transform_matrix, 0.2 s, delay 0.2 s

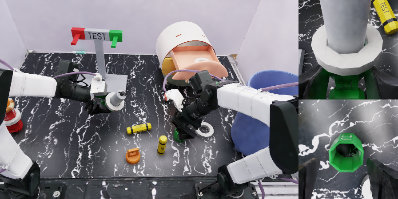R 218 -183 59, 16 48 -86, 93 -36 -2, 66. L 304 95 90, 12 -90 -41, -96 1 -29, 46. Camera -254 -10 708, 69 -6 -72, -2 -100 6
right matrix: 0.319 0.933 0.164 0.218 0.801 -0.358 0.479 -0.183 0.506 -0.021 -0.862 0.059; gripper: 0.066
left matrix: -0.263 -0.958 0.115 0.304 -0.427 0.008 -0.904 0.095 0.865 -0.287 -0.411 0.090; gripper: 0.046

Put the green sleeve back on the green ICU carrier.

right matrix: 0.311 0.934 0.179 0.225 0.795 -0.358 0.490 -0.179 0.522 -0.010 -0.853 0.042
left matrix: -0.263 -0.958 0.114 0.304 -0.425 0.009 -0.905 0.095 0.866 -0.287 -0.410 0.090; gripper: 0.035
